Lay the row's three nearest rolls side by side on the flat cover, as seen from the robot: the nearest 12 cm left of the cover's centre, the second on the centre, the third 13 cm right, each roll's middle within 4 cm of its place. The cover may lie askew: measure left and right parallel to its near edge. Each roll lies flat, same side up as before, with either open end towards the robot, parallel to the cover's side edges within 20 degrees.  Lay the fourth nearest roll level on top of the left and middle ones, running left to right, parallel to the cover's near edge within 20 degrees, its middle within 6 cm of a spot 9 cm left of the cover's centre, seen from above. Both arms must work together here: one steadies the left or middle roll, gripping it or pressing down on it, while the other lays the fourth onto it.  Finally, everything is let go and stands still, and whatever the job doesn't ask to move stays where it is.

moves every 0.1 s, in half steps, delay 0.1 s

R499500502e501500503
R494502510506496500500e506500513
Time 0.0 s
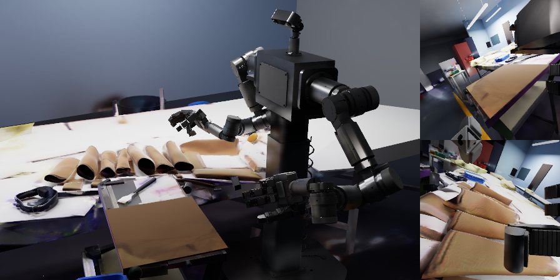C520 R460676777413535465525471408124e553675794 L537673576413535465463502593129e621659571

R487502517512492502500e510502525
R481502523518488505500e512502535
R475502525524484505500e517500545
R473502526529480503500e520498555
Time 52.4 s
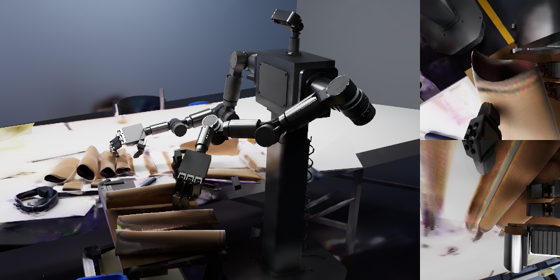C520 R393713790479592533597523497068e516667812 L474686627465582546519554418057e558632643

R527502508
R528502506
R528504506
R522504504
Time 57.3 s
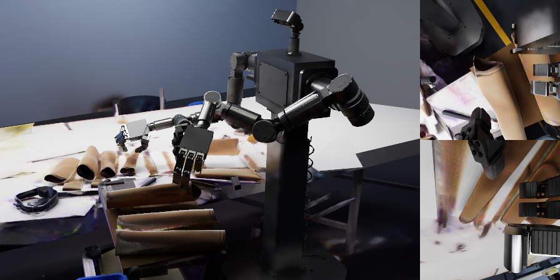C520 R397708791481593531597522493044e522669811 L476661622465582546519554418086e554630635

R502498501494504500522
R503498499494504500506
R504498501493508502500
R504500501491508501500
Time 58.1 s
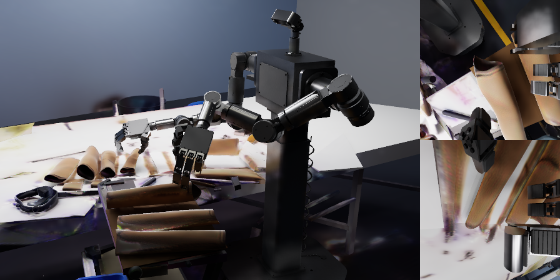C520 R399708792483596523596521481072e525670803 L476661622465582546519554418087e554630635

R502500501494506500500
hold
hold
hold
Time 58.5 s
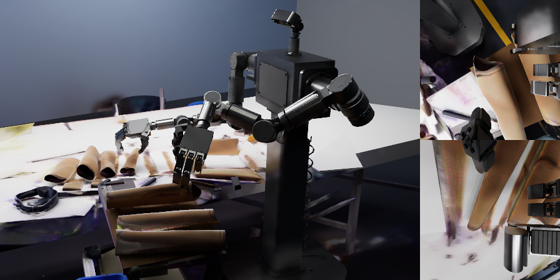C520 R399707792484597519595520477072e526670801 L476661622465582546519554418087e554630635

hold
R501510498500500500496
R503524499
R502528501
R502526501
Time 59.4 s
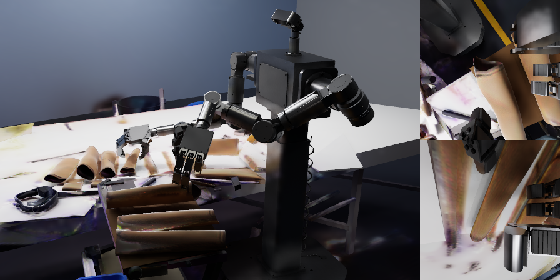C520 R399717792484597520595520477068e525670802 L476661622465582546519554418087e554630635

R500524500
R500520500
R500522500
R498516499502500501493
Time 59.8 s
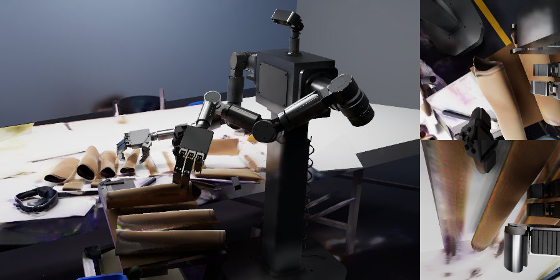C520 R399722792484597519595520477068e523670802 L476661622465582546519554418087e554630635

R497508501502500501493
R500504500500500500460
R498502499500500500460
R498500499500500500464
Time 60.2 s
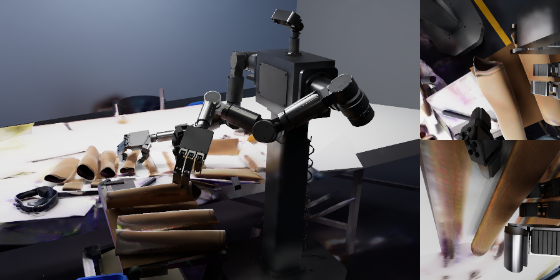C520 R399723792483597520595521477048e522669802 L476661622465582546519554418087e554630635

R500500500500500500464
R500500500500500500464
hold
R500494500
R500486500
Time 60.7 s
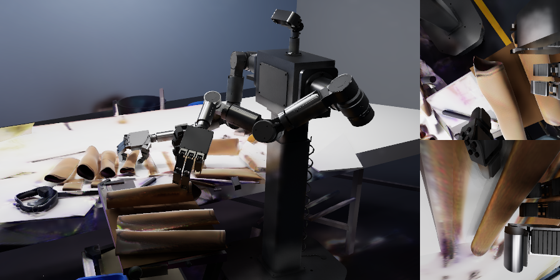C520 R399723792484597520595521478048e522669802 L476661622465582546519554418087e554630635

R503478499
R504474500
R504474501
R504474500
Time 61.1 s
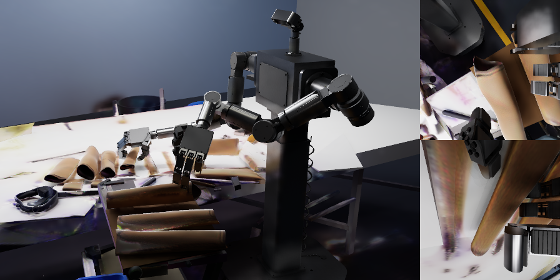C520 R399718792484597520595521478048e524670802 L476661622465582546519554418087e554630635

R504472500
R504474500
R504476501
R504474501
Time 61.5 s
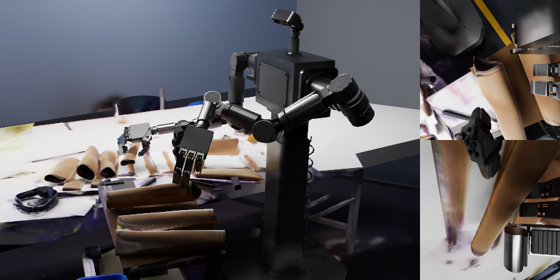C520 R400712792484597520595521478048e526671801 L476661622465582546519554418087e554630635

R503474499
R503486499
hold
hold
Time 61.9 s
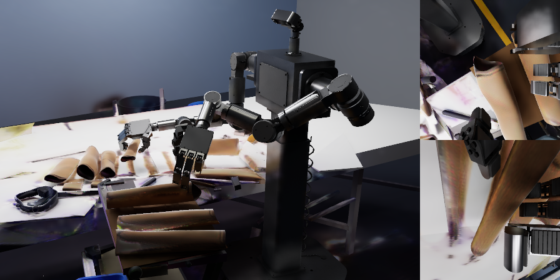C520 R401708792484597520595521478048e528671801 L476661622465582546519554418087e554630635

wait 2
L491490496492506503500e501504496
L465462495472520513500e505510493
L438426504448540523500e507518488
L426398531429554528500e512526481
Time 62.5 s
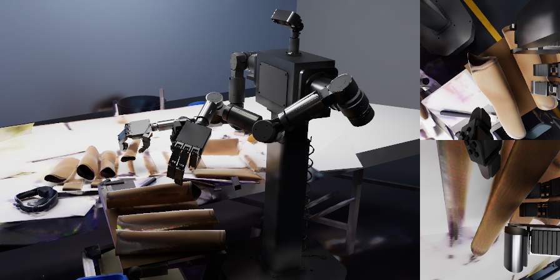C520 R401708792484597520595521478048e528671801 L471655622464585538506542410087e555632634

L433386573416562530500e513526477
L454394609412564528500e513526473
L478418629420560525500e512524475
L497448625433548517500e510518480
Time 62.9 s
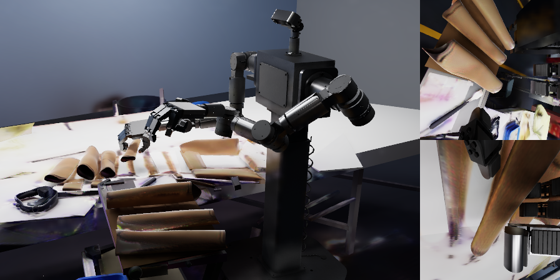C520 R401708792484597520595521478048e528671801 L459633640454589501460480411087e557637629

L505476581460528510500e506510490
L503492531486512503500e502504494
L500498504
hold
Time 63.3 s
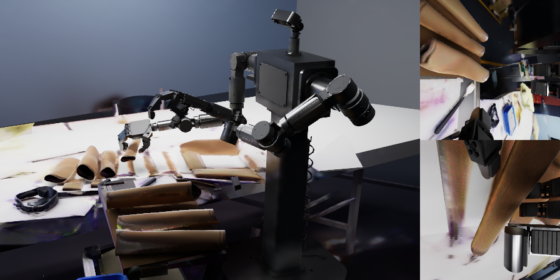C520 R401708792484597520595521478048e528671801 L459627654447584488446456428087e559639627

hold
hold
R497496480499496502490e497500501
R494484427496488505490e493498491
R494464360494476510490e490498475
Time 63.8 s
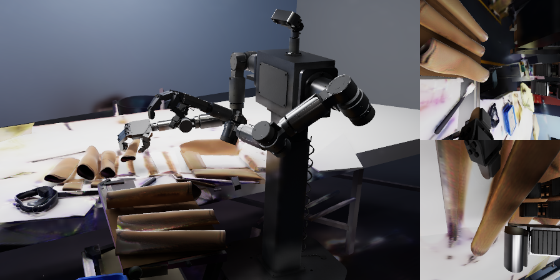C520 R401708788483597519596521480048e527671800 L459628654447584488446456428087e559639626

R499442302489468517490e488496465
R511418260487462523490e484494451
R532392234484458526490e482490446
R557368230480456529490e484486442
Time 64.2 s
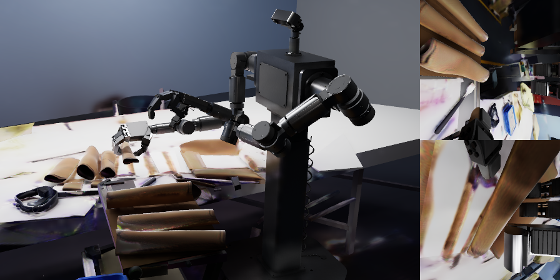C520 R402694743466594506594534502048e525670791 L459628654447584488446456428087e559639626

R578352241478458530490e484484440
R596346267480462531490e486480441
R604348302477466527490e490480447
R600366346480472524490e492482454
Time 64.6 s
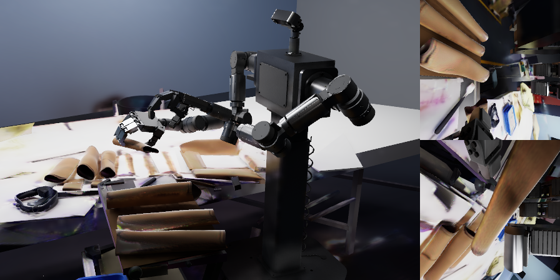C520 R420662690448582478580556522048e522666779 L459628654448584488446456428087e559639626

R582398392487480518490e496484466
R549440440492488510490e497490480
R519478479497494503490e498496493
R503494497
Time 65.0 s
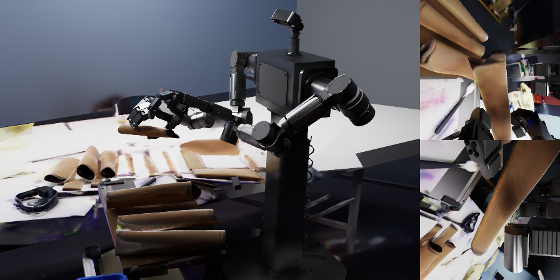C520 R435643670443573463570567526048e521663772 L459628654448584488446456428087e559639626

hold
hold
hold
R502490505
R506480511500502500490
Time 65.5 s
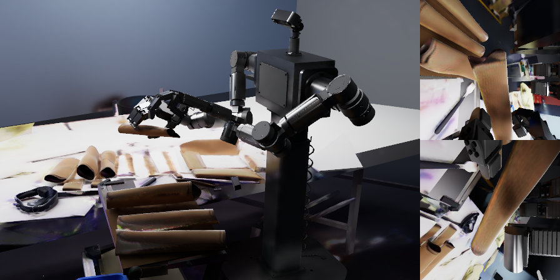C520 R435642670443573463569567526048e521663772 L459628654448584488446456428087e559639626

R508478512
R508476512497502501490
R506476511
R506476511
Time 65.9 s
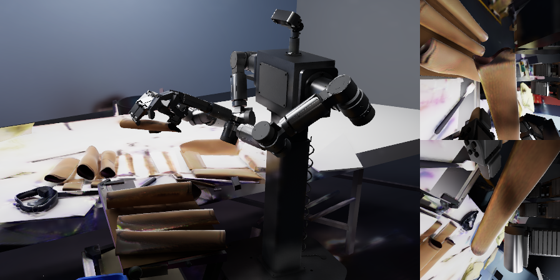C520 R436637672442573463569568525048e525664771 L459628654448584488446456428087e559639626

R508478512
R507482509
R504486506
R501492503
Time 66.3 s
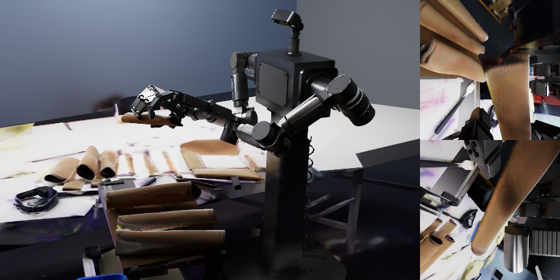C520 R438633675442573463569568524048e527664770 L459628654448584488446456428087e559639626

R502498501
hold
hold
hold
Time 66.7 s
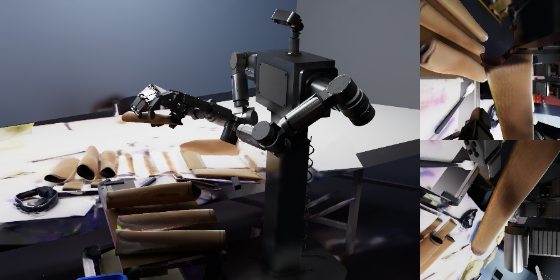C520 R438632675442573463569568524048e527664770 L459628654448584488446456428087e559639626

hold
L500500500500500500460
L500498500500498500460
L500498500500500500460
L500498500500500500460
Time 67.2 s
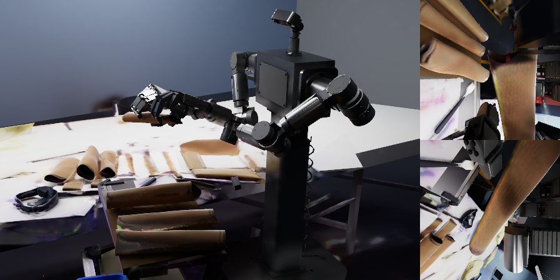C520 R438632675442573463569568524047e527664770 L459628654448584488446457428055e559639627

L500500500500500500460
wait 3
R499500502500500500540
R499500502500500500540
R502498501500500500540
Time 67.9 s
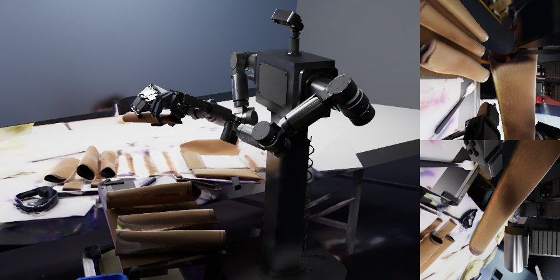C520 R438632675442573463569568524059e527664770 L459627654448584488446456428055e559639626

R501496503500502500514
R505488508500500500540
R512482513498500499540
R511480515500500500522
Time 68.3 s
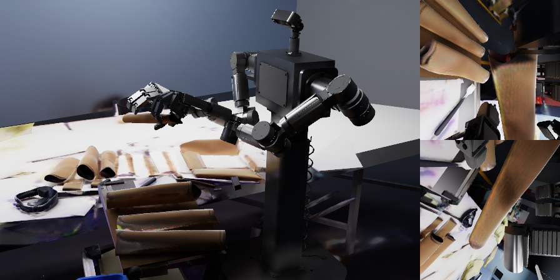C520 R439630677441572463569568524108e529665769 L459627654448584487446456428055e559639626

R511480515500500500507
R507490509
hold
hold
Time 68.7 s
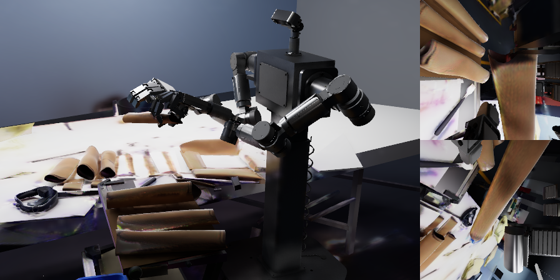C520 R440627679441572463570568523122e531665769 L459627654448584487446456428055e559639626

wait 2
L498502499e499500502
L493506497501500498490e502502501
L486512492502502494490e503504499
L479520488505504491490e505508493
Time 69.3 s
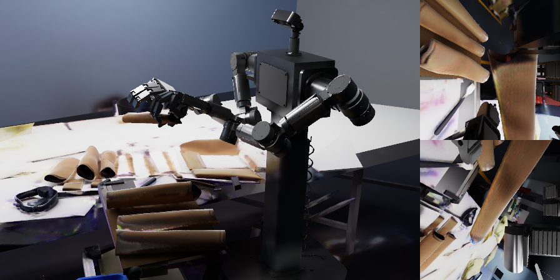C520 R440627679442572463570568523122e531665769 L458628654449585488446457428055e559639626

L472528483506506490490e505512491
L469532480509508488490e506514490
L465536474511508489490e509514488
L464540467511508487490e509516488
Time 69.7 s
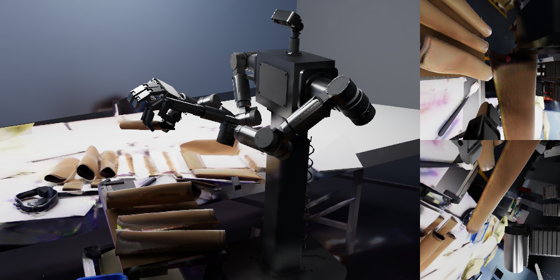C520 R440627679442572463570568523122e531665769 L452634650455589496439466429055e560642624

L463544462511510487490e509518487
L462546455513510488490e510518485
L463548445514510486490e511518483
L468548438515510489490e513520482
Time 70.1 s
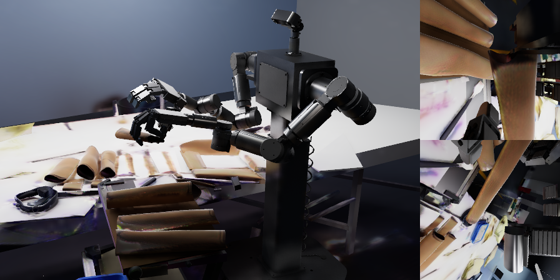C520 R440627679442572463570568523122e531665769 L444643641464593507431479431055e562646621

L473548432516510491490e514520480
L477546420516508491490e515520478
L484544413516508493490e516520476
L492542409513510494490e517520472
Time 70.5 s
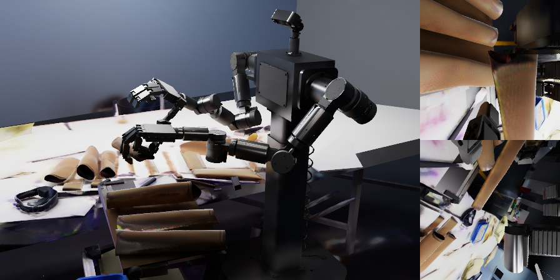C520 R440627679442572463570568523122e531665769 L438653625471593521425492434055e566650616

L499538401512508496490e517520472
L509534398513508499490e520520471
L519532394509508499490e520520469
L528528393506508500490e520518469
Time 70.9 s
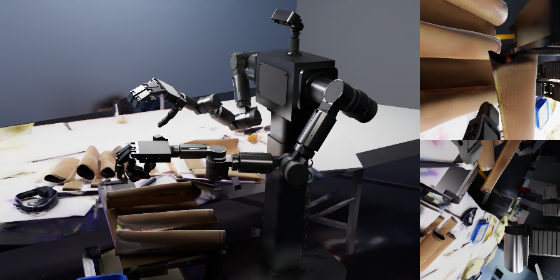C520 R440627679442572463570568523122e531665769 L439660604475592532421500439055e570654610

L538524397508506501490e523518468
L545522395502506501490e524516466
L551516402504506501490e523514468
L557512406502506501490e523512468
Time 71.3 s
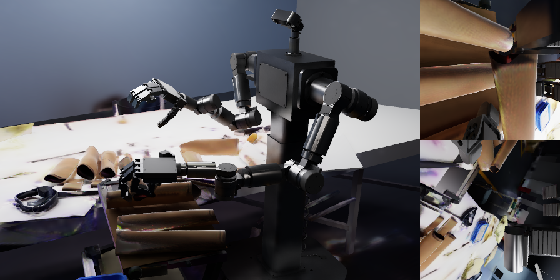C520 R440627679442572463570568523122e531665769 L447664582476590536418501443055e574658604

L562510412500506500490e522510470
L563508419498506499490e522510470
L564504428497506501490e522508472
L562504438497506501490e520508476
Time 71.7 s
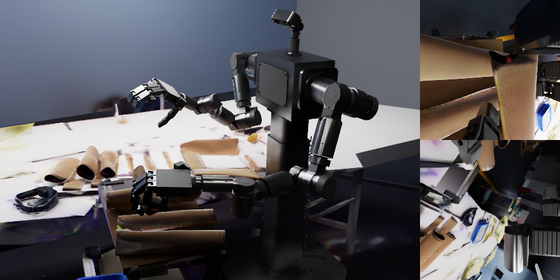C520 R440627679442572463570568523122e531665769 L460666563477590537415500447055e579660597

L557502447496506499490e517506479
L551500457496504499490e516504480
L546502464496502499490e517504485
L536502473498504499490e511502487
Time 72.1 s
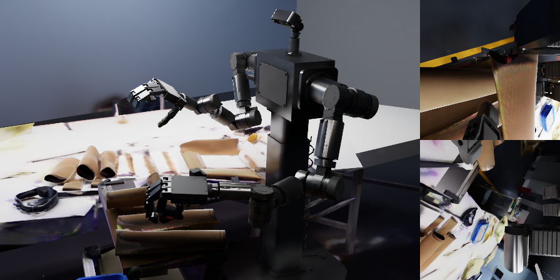C520 R440627679442572463570568523122e531665769 L472666552479591535413499450055e583661593

L526500482e506500490
L514500491e506502496
L505502498e503500499
hold
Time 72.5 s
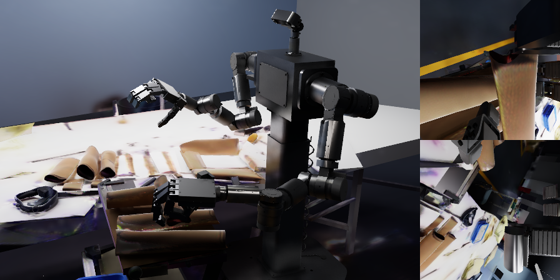C520 R440627679442572463570568523122e531665769 L477666549479591535413499451055e584662591

hold
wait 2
R506502490502498501500e499498497
R520510460506492500500e494494493
R539522427509484499500e488490487
